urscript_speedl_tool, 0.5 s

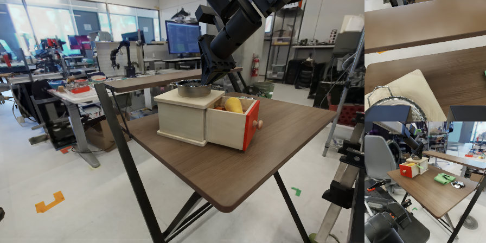R 62 101 506, -47 62 63, 84 11 53, 8. Camera 234, -1 39 92, 100 3 0

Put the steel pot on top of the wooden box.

speedl(in_tool([0.000, 0.002, 0.001, 0.00, -0.01, 0.00]), a=5)
rq_move(150)
